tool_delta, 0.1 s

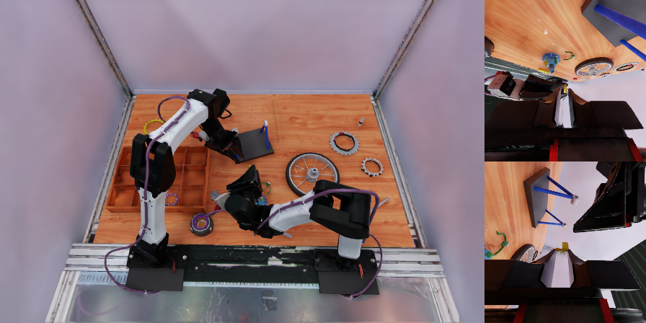R 21 799 439, -9 18 98, -35 -92 14, 26. L -28 786 483, 39 90 -22, 60 -6 80, 18. Camera 936, -2 86 51, 100 2 0

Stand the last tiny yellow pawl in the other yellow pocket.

R500501500500501500474 L490498508500498500499
